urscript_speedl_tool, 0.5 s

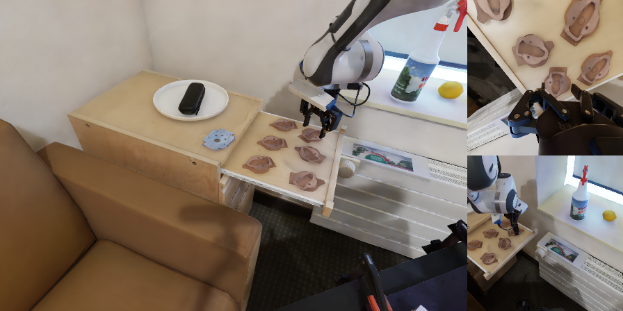R 292 508 688, 0 100 1, -55 -1 83, 70. Camera 492, 3 68 73, 100 -5 0

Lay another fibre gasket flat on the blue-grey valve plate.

speedl(in_tool([0.069, -0.054, -0.031, -0.01, 0.03, -1.29]), a=5)
rq_move(53)
